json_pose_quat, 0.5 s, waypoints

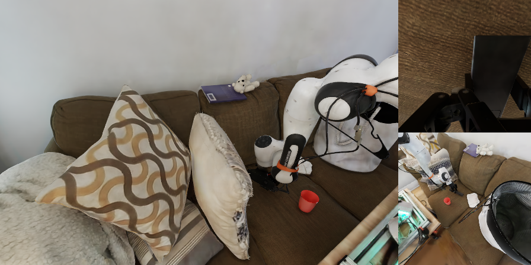R 499 -34 39, -3 -41 -91, 97 20 -12, 43. Camera 70 722 855, 69 -46 -56, -52 -85 6
{"arm": {"position": [0.499, -0.034, 0.039], "rotation": [0.120, 0.610, 0.764, -0.172], "gripper": 0.043}}

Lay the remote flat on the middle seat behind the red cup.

{"arm": {"position": [0.504, -0.036, 0.023], "rotation": [0.122, 0.617, 0.758, -0.172], "gripper": 0.003}}
